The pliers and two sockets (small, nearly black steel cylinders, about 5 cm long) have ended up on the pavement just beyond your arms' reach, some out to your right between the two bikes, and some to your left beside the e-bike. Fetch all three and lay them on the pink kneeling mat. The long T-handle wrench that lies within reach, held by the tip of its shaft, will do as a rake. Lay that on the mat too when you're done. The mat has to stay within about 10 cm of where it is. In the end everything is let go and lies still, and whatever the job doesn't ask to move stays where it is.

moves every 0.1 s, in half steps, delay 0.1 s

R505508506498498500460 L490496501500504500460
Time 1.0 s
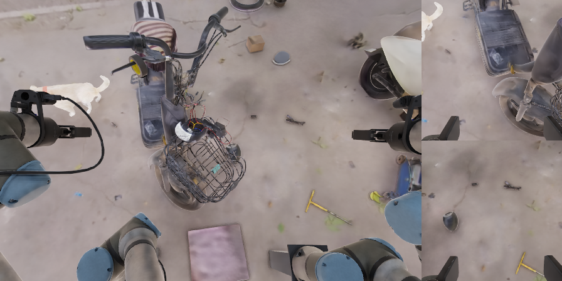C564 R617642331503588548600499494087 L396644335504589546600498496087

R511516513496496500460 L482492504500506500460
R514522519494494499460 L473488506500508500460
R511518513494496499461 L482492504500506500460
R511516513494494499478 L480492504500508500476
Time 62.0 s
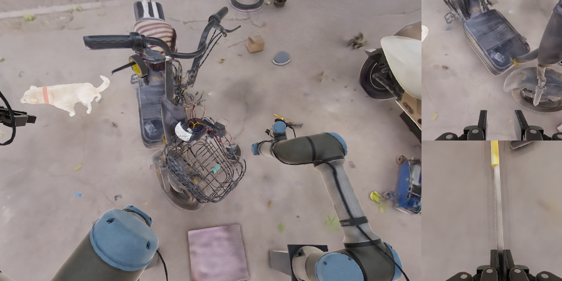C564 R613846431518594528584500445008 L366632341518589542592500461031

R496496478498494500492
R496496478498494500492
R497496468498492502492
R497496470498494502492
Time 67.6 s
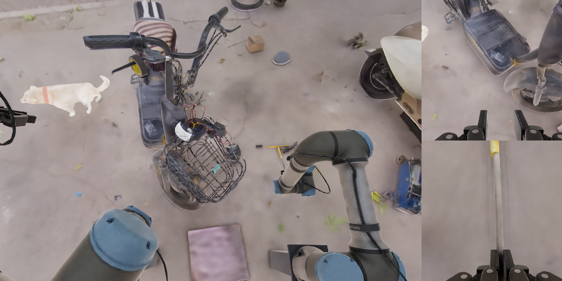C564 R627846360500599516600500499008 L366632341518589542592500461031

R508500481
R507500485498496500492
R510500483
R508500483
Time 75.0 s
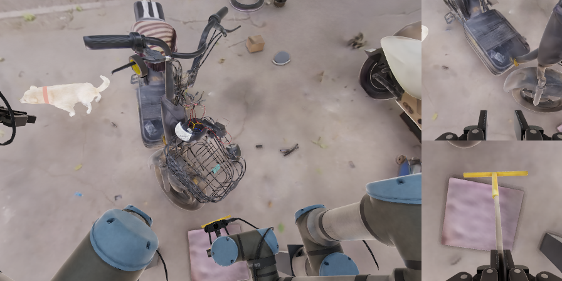C564 R510748253505600505595494530008 L366632341518589542592500461031

R475624440508512503492
R489622445508510505492
R500616448508510505492
R508608455508510505492
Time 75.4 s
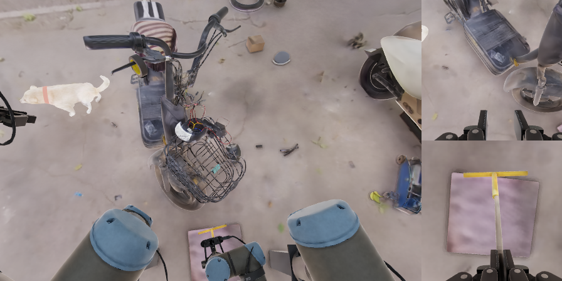C564 R506770242503600509597495523008 L366632341518589542592500461031

R515596461506510504492
R521586468504508504492
R524574474504508504492
R524564480504506502492
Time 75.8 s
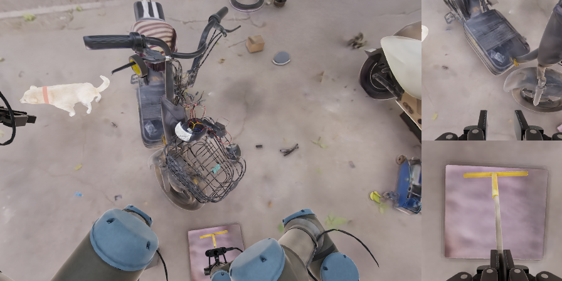C564 R508787235500599512599498517008 L366632341518589542592500461031

R521552486504506502492
R519542490
R517530493502504502492
R512518499
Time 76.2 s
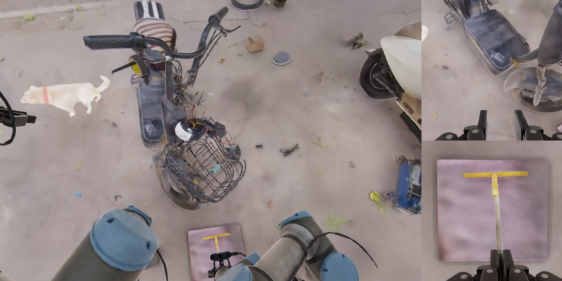C564 R511796232499599514599499514008 L366632341518589542592500461031

R506508501
hold
hold
hold
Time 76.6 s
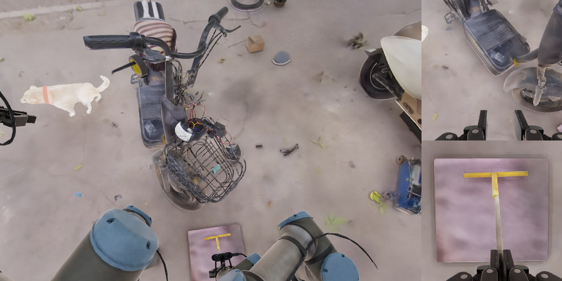C564 R512798231498599514599500513008 L366632341518589542592500461031

hold
R494508503
R486516505
R479522506
R488522503
R494522499
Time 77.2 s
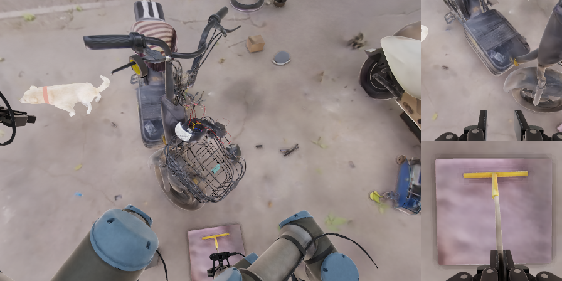C564 R510801232499599514599500513008 L366632341518589542592500461031

R501520488
R502518478
R502518472
R502514478
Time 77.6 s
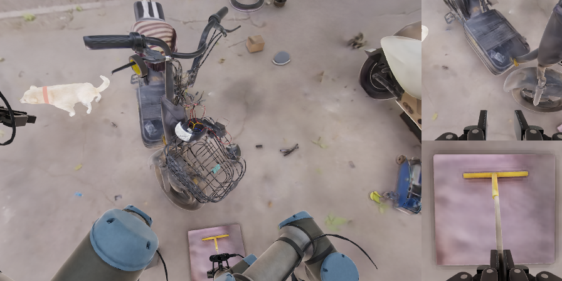C564 R510804230499599514599499513008 L366632341518589542592500461031

R502514478
R504514476
R502518472
R503518470
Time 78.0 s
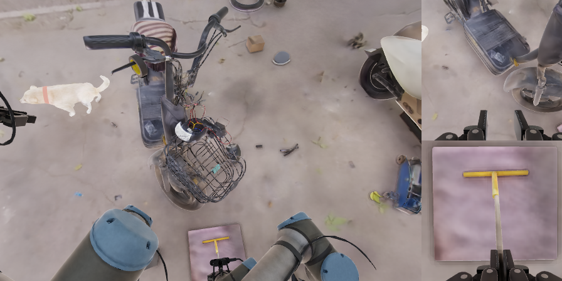C564 R510807226499599514599499513008 L366632341518589542592500461031

R503518470
R502514478
R502514480
R502516480498500500492
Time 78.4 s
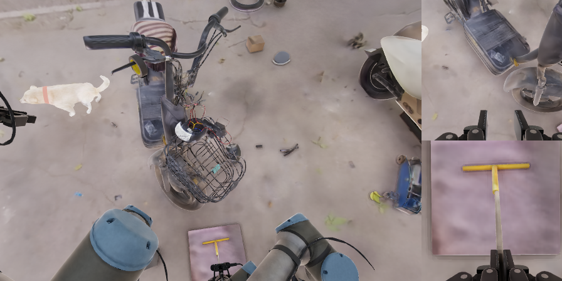C564 R511810221499599514599499513008 L366632341518589542592500461031

R504520474
R504522474496500500492
R504522472
R502514480
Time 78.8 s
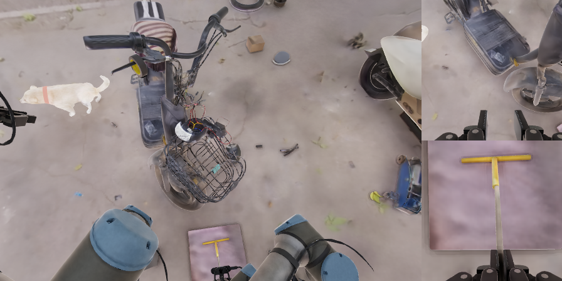C564 R512814217499599513599499513008 L366632341518589542592500461031

R502514482498500500492
R502518482
R502524476496500500492
R502524476
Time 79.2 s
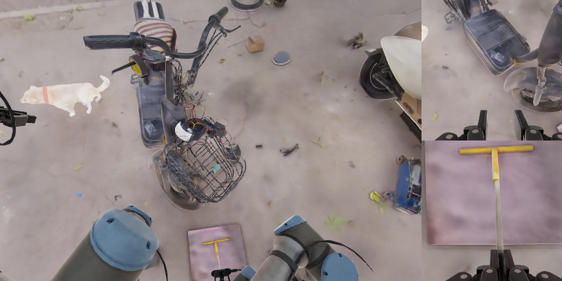C564 R512817214499599512599500513008 L366632341518589542592500461031

R502524476496500500492
R501516484
R503516484
R503518484498500500492
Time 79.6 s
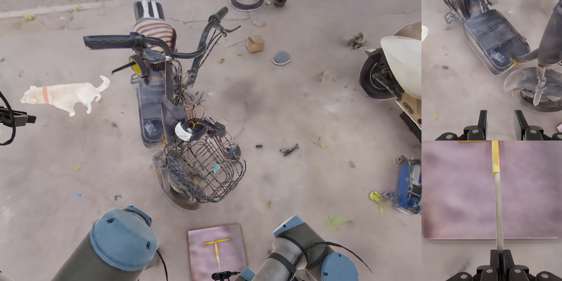C564 R512821210499599510599500513008 L366632341518589542592500461031

R504526478
R502526478496500500492
R502526478
R502526480
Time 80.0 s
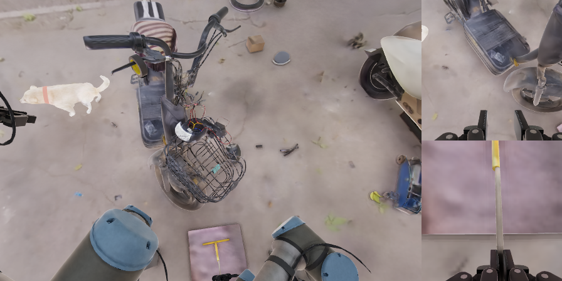C564 R513825207499600509599500513008 L366632341518589542592500461031

R502528482496500500492
R502528482
R502528482
R501526484498500500492
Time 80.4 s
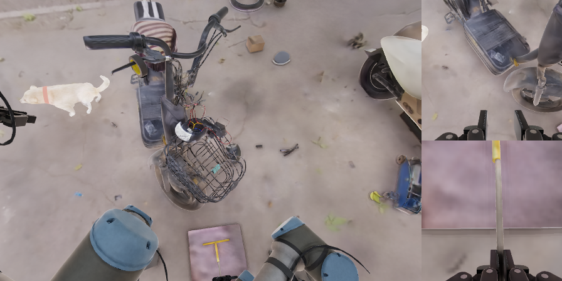C564 R513830204499600507599500513008 L366632341518589542592500461031

R501528484
R503528486496500500492
R503530486
R503530486496500500492
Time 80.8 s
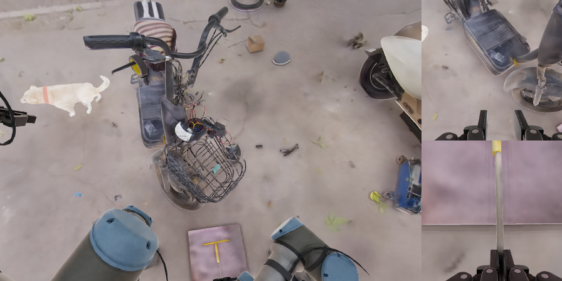C564 R514836201500600505599500513008 L366632341518589542592500461031

R501528486
R501528488
R501530488496500500492
R501532490
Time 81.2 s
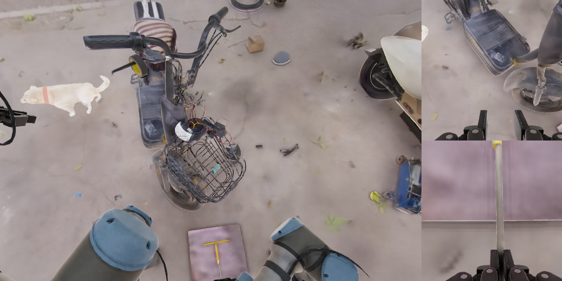C564 R514840199500600504599500513008 L366632341518589542592500461031

R501532490
R501528490498500500492
R503528492
R501530492496500500492
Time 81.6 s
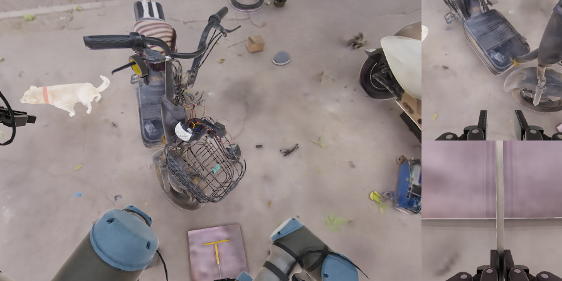C564 R514846197500600503599500513008 L366632341518589542592500461031

R501532494
R501532494
R501530494496500500492
R501530494
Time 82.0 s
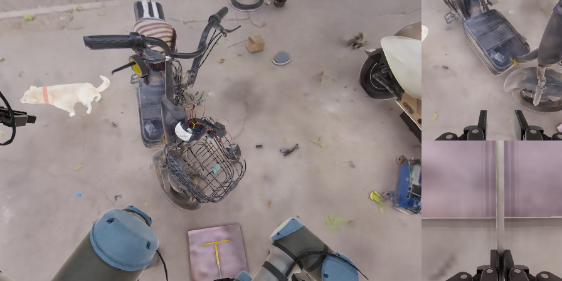C564 R514852196500600501599500513008 L366632341518589542592500461031

R500530496
R500532498
R500532498
R500524498
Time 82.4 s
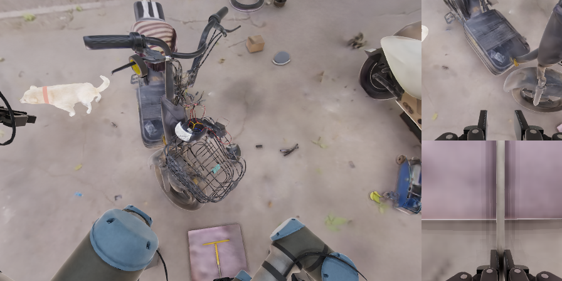C564 R514857195500600500599500513008 L366632341518589542592500461031

R500518498
R500508500500500500529
R500504500500500500529
R500500500500500500529
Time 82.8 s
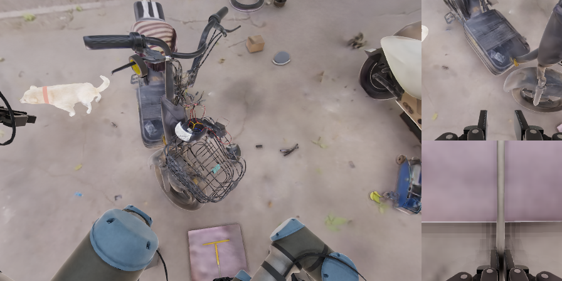C564 R514860195500600500599500513014 L366632341518589542592500461031

R500500500500500500517
hold
hold
hold
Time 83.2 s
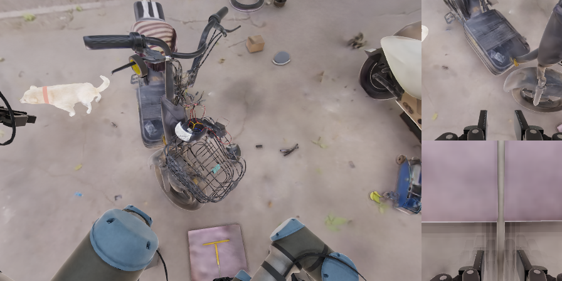C564 R514860195500600500599500513037 L366632341518589542592500461031

hold
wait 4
R500482500
R500462500
R500434500
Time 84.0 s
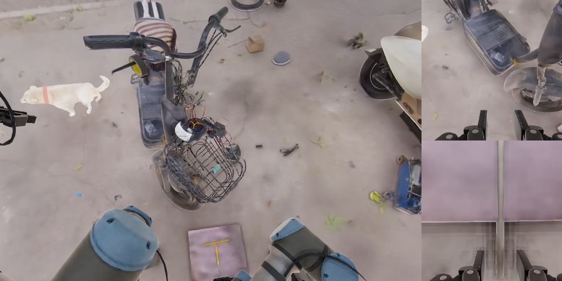C564 R514859195500600500599500513037 L366632341518589542592500461031

R498420498
R498424498
R498436498
R500466500
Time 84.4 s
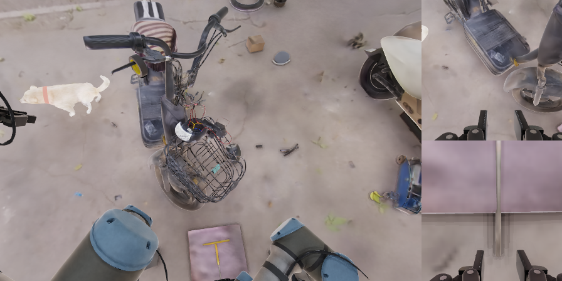C564 R514846195500600500599500513037 L366632341518589542592500461031

R500484500
hold
hold
R493476509
R488454519500502500500
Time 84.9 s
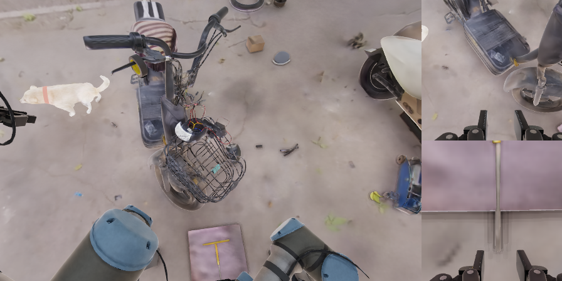C564 R514842195500600500599500513037 L366632341518589542592500461031

R479418536500506500500
R474402546498508500500
R475386556498508500500
R479384556498508500500
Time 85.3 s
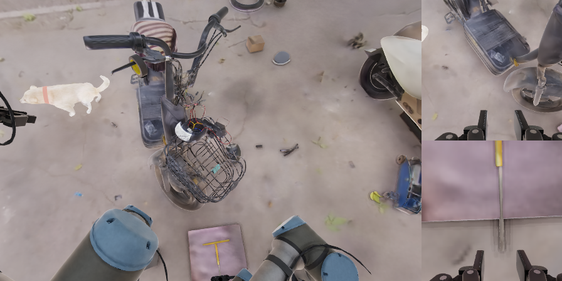C564 R510826203500600499600500509037 L366632341518589542592500461031

R485382559498508500500
R489384561498508500500
R496386566500508500500
R500388566500508500500
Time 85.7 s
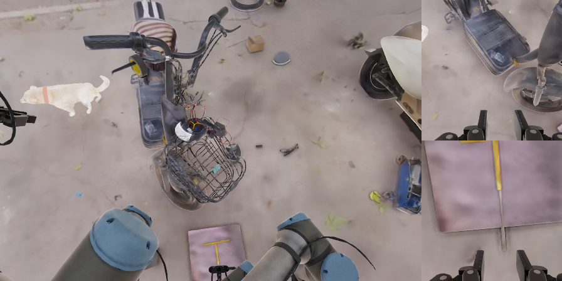C564 R508807213500600499600500504037 L366632341518589542592500461031

R506388569500508500500
R512388569498508500500
R520390570498508500500
R522392572498508502500
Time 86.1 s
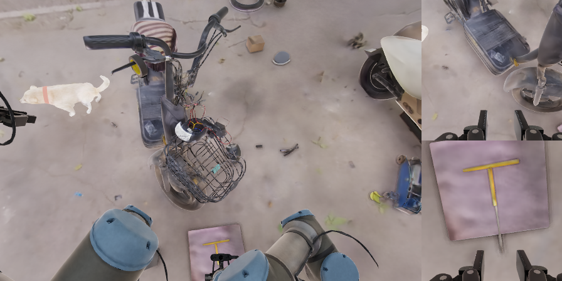C564 R510787226501600498600499499037 L366632341518589542592500461031

R528396575498508502500
R532398575498508502500
R538400576498508500500
R540400576498508500500
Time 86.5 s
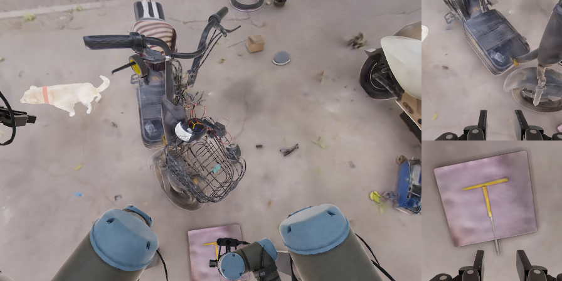C564 R516765241500600497600500493037 L366632341518589542592500461031

R543404578496508500500
R545406578494506501500
R549408579494506501500
R550408577494506501500
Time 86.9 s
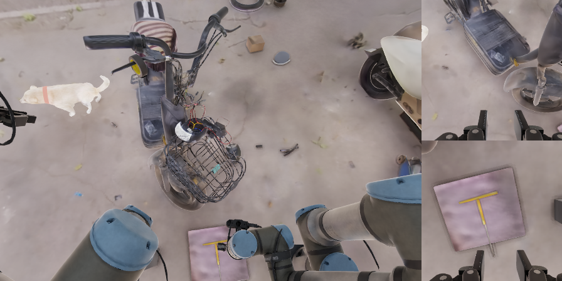C564 R523750254500600495599499489037 L366632341518589542592500461031

R552410577494508501500
R553412579492508501500
R557412579490506503500
R557412579490506503500
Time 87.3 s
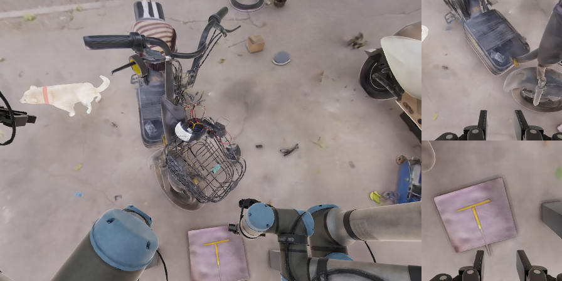C564 R533734268499600490599499485037 L366632341518589542592500461031

R559414579488506503500
R559414579488506503500
R561416580486504503500
R561416580484504505500
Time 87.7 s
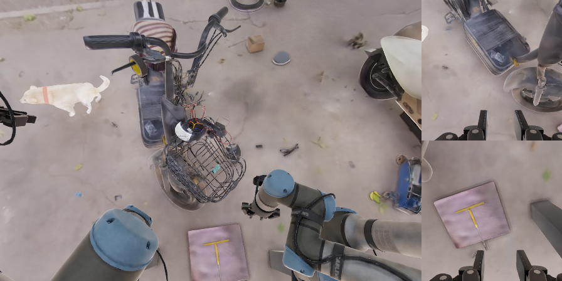C564 R544718283497598482598500481037 L366632341518589542592500461031

R561418582482506504500
R561418582480506504500
R561418582480504504500
R561418580477504506500
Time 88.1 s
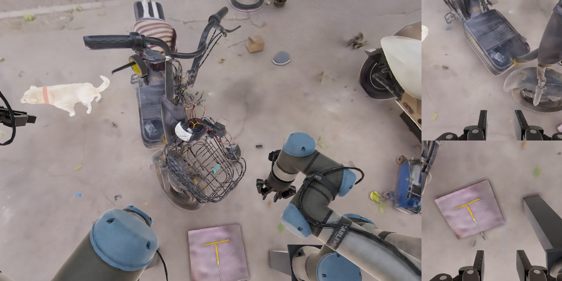C564 R556703297494596471598500478037 L366632341518589542592500461031

R559418579477504506500
R557420579475504506500
R546434566477502506500
R540448554481502506500
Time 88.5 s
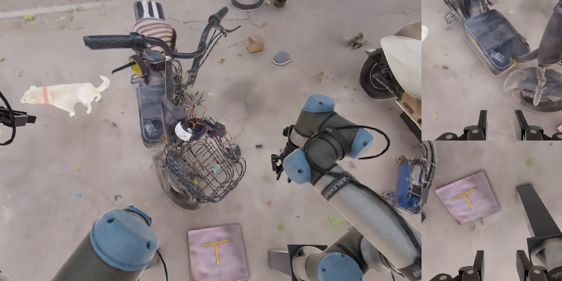C564 R566689312490590457597500476037 L366632341518589542592500461031

R520472526490502503500
R509488513
hold
hold
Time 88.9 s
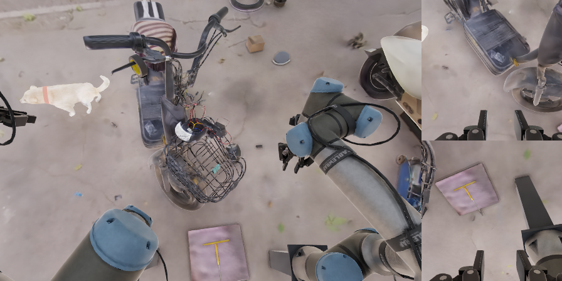C564 R570684316488587452597500475037 L366632341518589542592500461031

R497502508
R494510528502504498500
R485524557504508494500
R480542589507514491500
R476560618507520489500
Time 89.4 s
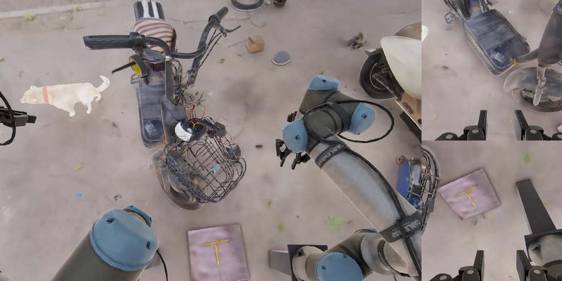C564 R569687323488588454596498472037 L366632341518589542592500461031

R474580642509524487500
R472602664509528485500
R475624676511530485500
R480648687512536483500
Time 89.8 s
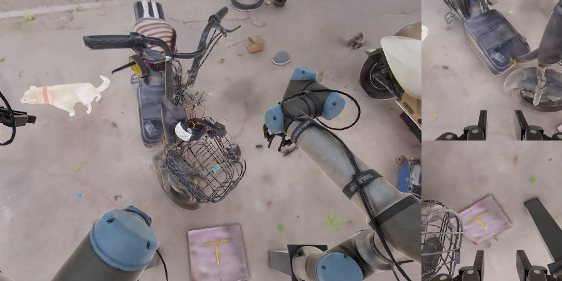C564 R563705354489592462589491455037 L366632341518589542592500461031

R488670690513538483500
R494694688513540483500
R504714681513542483500
R513734670513544483500
